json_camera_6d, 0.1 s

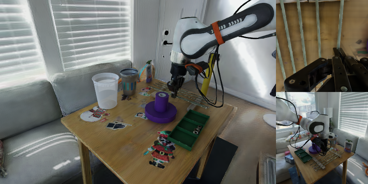R 176 16 789, -6 89 46, -67 31 -67, 5. Camera 424, 2 -88 -48
{"arm": {"position": [0.176, 0.016, 0.789], "rotation": [0.737, 0.345, -0.581, -0.673, 0.306, -0.673], "gripper": 0.005}}

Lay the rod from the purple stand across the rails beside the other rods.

{"arm": {"position": [0.181, 0.016, 0.797], "rotation": [0.770, 0.351, -0.532, -0.636, 0.363, -0.681], "gripper": 0.000}}
